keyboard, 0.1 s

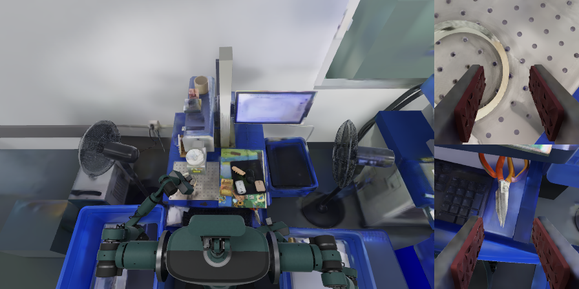R 247 1346 357, -14 79 60, 97 0 23, 33. L -189 1304 579, 36 89 29, 62 0 -78, 29. Camera 1490, -2 83 55, 100 2 0

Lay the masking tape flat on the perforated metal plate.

R> x1 L> a6 r13 s6
